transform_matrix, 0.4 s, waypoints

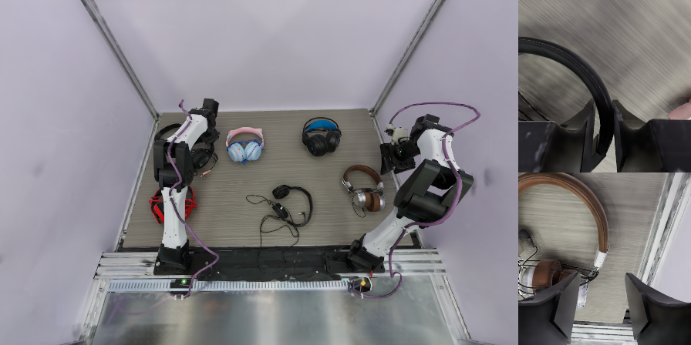R 318 -478 114, 26 3 -97, 8 -100 -1, 50. L 528 259 48, 40 32 -86, 65 -76 2, 16. Camera -117 14 855, 51 2 -86, -1 -100 -2
right matrix: 0.963 0.076 0.259 0.318 0.070 -0.997 0.032 -0.478 0.261 -0.013 -0.965 0.114; gripper: 0.050
left matrix: 0.645 0.652 0.399 0.528 0.567 -0.758 0.322 0.259 0.513 0.018 -0.858 0.048; gripper: 0.016

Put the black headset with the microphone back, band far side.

right matrix: 0.963 0.075 0.260 0.318 0.069 -0.997 0.032 -0.478 0.262 -0.013 -0.965 0.114; gripper: 0.049
left matrix: 0.646 0.651 0.398 0.528 0.566 -0.759 0.322 0.259 0.512 0.017 -0.859 0.042; gripper: 0.000
